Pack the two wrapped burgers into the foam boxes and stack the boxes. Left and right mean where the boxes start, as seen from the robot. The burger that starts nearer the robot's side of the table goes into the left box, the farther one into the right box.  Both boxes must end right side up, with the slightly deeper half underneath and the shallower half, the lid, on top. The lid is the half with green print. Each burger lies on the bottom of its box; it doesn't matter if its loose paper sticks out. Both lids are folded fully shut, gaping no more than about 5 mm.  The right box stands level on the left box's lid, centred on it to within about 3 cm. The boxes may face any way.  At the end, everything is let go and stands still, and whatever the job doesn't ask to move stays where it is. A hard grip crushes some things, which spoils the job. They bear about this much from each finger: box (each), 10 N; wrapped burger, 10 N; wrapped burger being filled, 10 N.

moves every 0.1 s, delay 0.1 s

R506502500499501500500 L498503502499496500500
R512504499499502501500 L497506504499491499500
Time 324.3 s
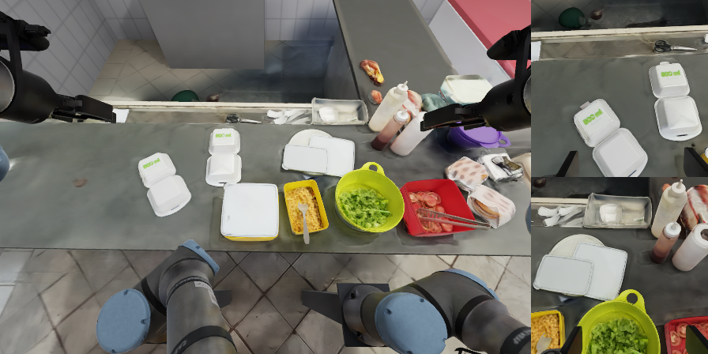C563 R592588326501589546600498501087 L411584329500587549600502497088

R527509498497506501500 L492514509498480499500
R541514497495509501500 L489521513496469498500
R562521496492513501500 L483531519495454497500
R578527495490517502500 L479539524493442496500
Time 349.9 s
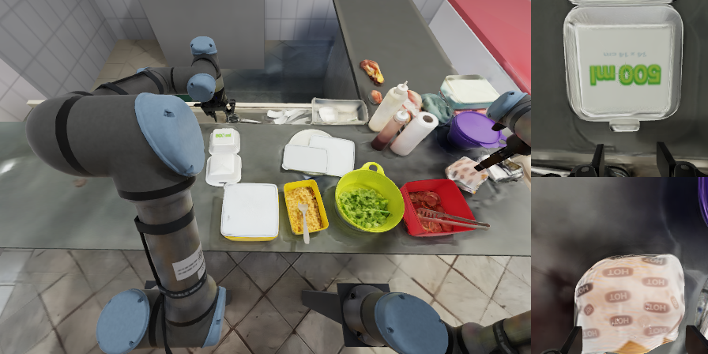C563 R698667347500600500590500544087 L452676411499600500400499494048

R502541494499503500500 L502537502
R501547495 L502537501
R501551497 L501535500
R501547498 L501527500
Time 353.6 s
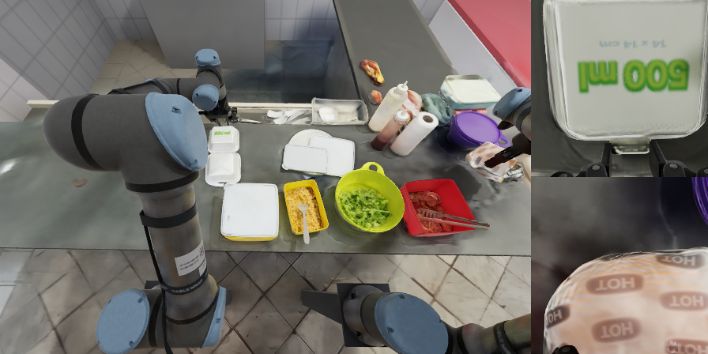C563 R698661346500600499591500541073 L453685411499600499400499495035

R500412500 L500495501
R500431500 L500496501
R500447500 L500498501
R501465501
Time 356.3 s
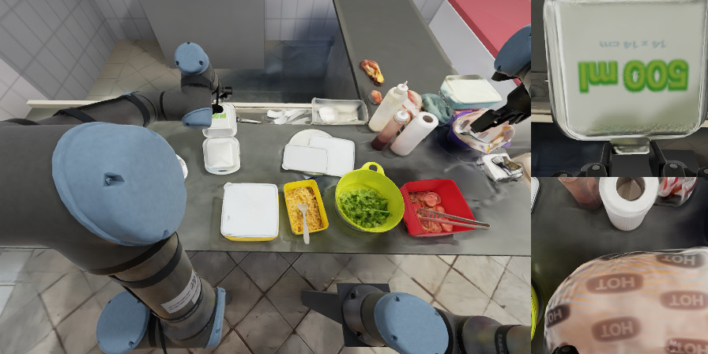C563 R651623347500600500598500521073 L453645411497585553400500495035

R375501500499519500500 L503415479519521499500
R375502499500519500500 L502420469519532498500
R375502499500519500500 L502424461519540497500
R375502499500519500500 L498428452519547495500
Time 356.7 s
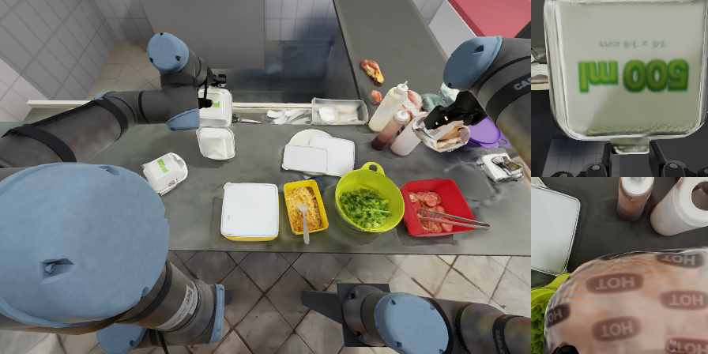C563 R620623348500600500600500505073 L453625407508575566401501512035

R375501499500519500500 L495431445519552493500
R375501499500519500500 L486435440520551490500
R375501499500519500500 L477438437521548487500
R377502499499519500500 L466445439523539484500
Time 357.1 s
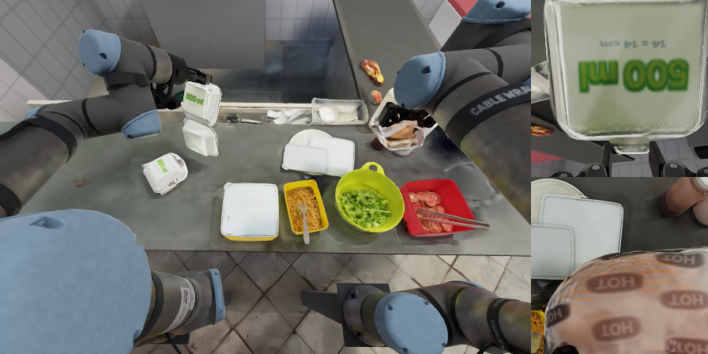C563 R590623349500600500599500489073 L452609395540564565414501551035

R378502499499519500500 L457451441524532481500
R390502499499517500500 L453462450523521480500
R401501500500515500500 L452470457521513479500
R423501499500512500500 L460479468517506483500
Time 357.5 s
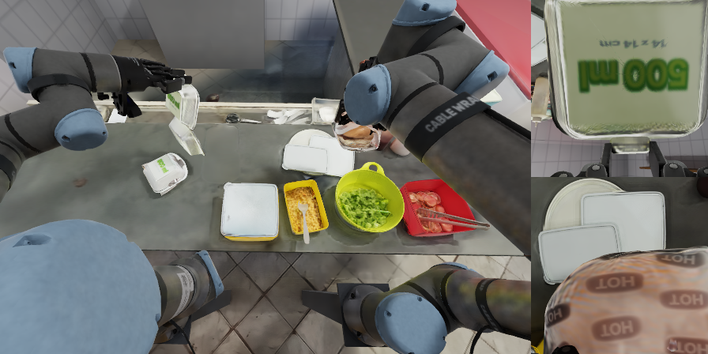C563 R561623349500600500597500474073 L443598380567546558434501575035

R442501499500509500500 L468486477513502486500
R462501500500506500500 L479491485509500491500
R478501500500504500500 L487495491505499494500
R488501500 L493497495503499497500
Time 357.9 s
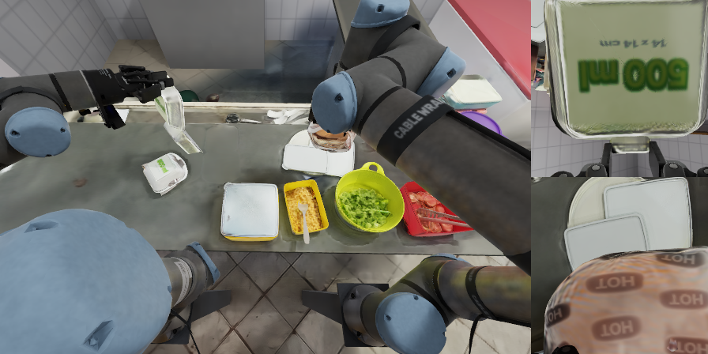C563 R546623349500600500594500466073 L435594374574530560437500578035

R494501500 L497498498
R497501500 L499499499
hold
hold
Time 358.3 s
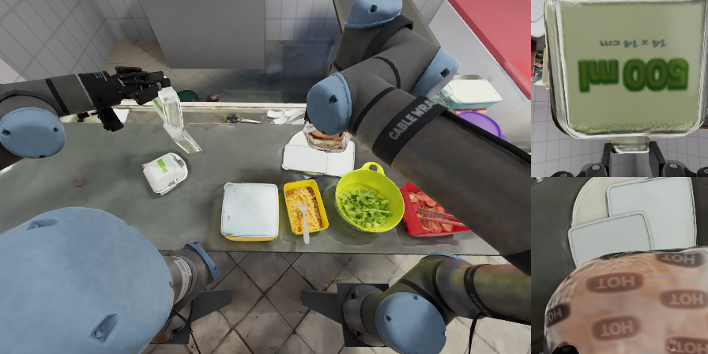C563 R543623349500600500593500464073 L434594373574527561436500577035

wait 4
R494500500 L497500498500500499500
R487500501500502500500 L495500496501500498500
R468500501500505500500 L489499492503500496500
R452500501500507500500 L484498489505500494500
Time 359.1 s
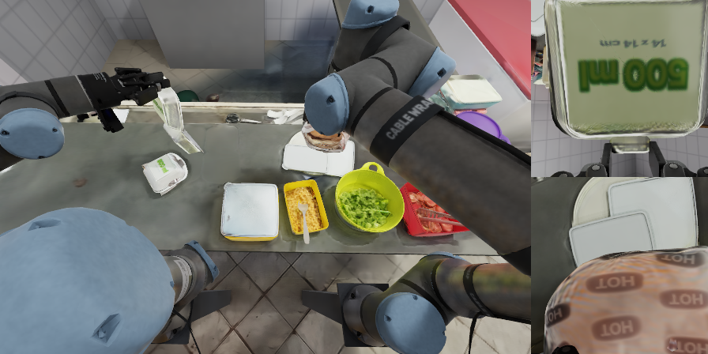C563 R542624349500600500593500464073 L433594373574526561436500577035

R427500501500511500500 L476497484508500491500
R407500501500514500500 L471498481509500489500
R422500501500512500500 L474498484508500490500
R412500501500513500500 L471499481509500489500
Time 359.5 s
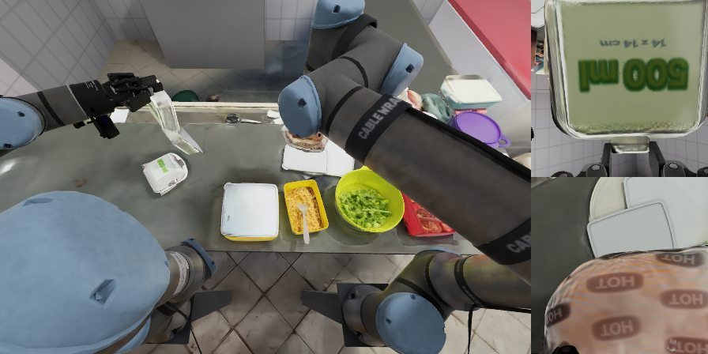C563 R527624350500600500590500456073 L428594369576519562437500578035

R435500500500510500500 L476498485508499491500
R422500500500512500500 L471499481510499489500
R409500500500514500500 L465506476511499487500
R393500501500516500500 L459512471513500484500
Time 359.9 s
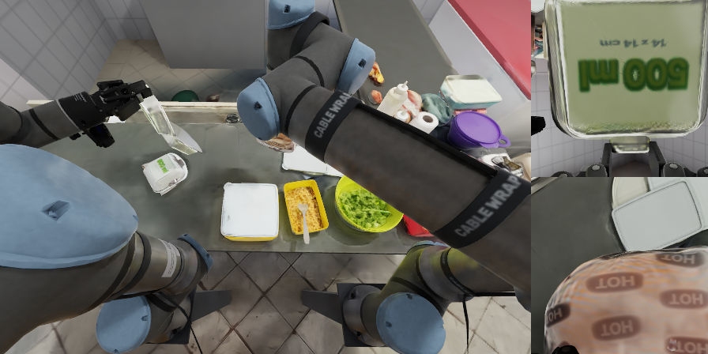C563 R508624350500600500585500448073 L422595365577508563437500577035

R381500501500518500500 L453521466515500483500
R374500501500519500500 L450528463515500482500
R371501500500519500500 L448532461513499484500
R370502500500519500500 L447535459511499487500
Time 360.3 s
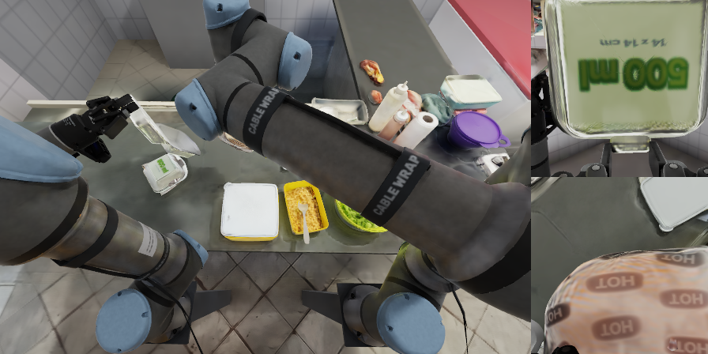C563 R480623351500600500577500436073 L412600358577491563437500578035

R372504500500516500500 L449536459506499493500
R374505500499514500500 L450536459502500498500
R378508500499510500500 L456537463497500504500
R381510500499507500500 L461538467493500508500
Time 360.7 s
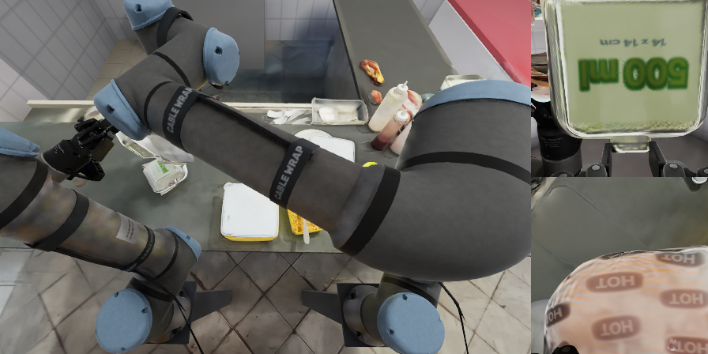C563 R449624351500600500567500426073 L399608348576481562436500577035

R389516499500504500500 L470537474491500510500
R396522499 L478535481490500511500
R413525499 L485529487492500509500
R427527499 L491523492494500507500
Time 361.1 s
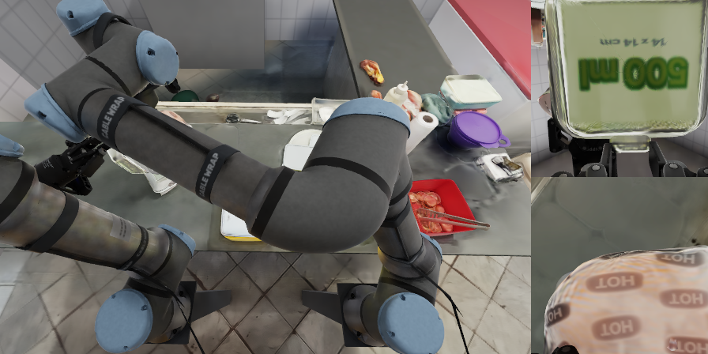C563 R422627352500600500564500423073 L391617341577491563437500577035

R447525499 L495515495496500505500
R463522499 L497509497498500503500
R478516499 L499504499
R488511500 L499502499
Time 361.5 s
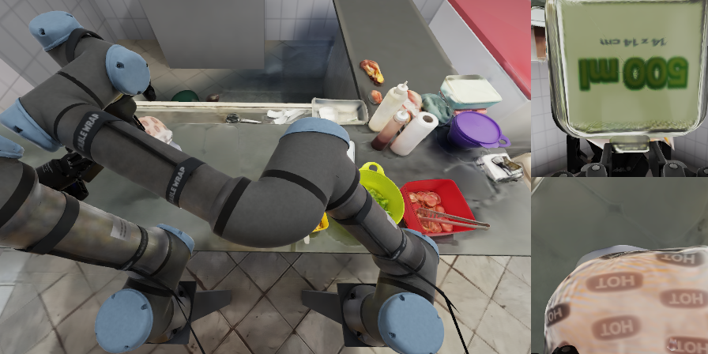C563 R408632352500600500563500423073 L389622340577497564436500577035

R494506500
R497503500
R499502500
hold
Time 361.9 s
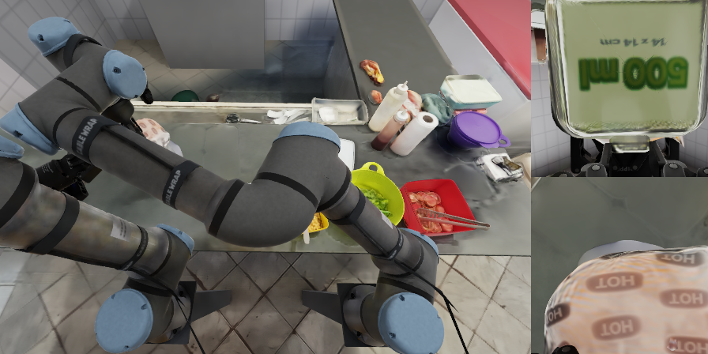C563 R405635352500600500563500423073 L389622340577498564436500577035

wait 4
R500504499
R499509499
R498521499
R497530499
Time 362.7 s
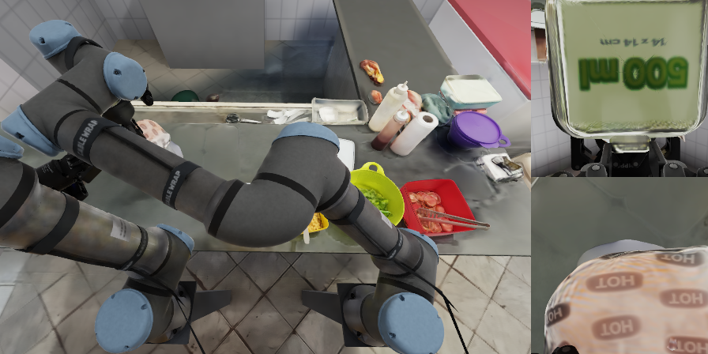C563 R405636352501600500563500423073 L389622340577498563437500577035

R497544498
R497556498
R498562498
R498564499
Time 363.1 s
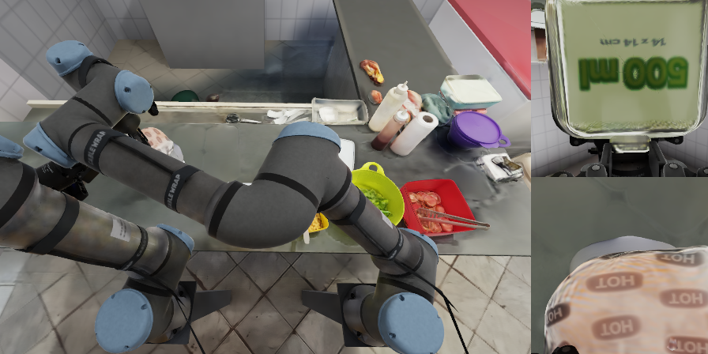C563 R404647351501600500563499423073 L389622340577498563437500577035

R499557499
R500549500
R500538500
R500528500
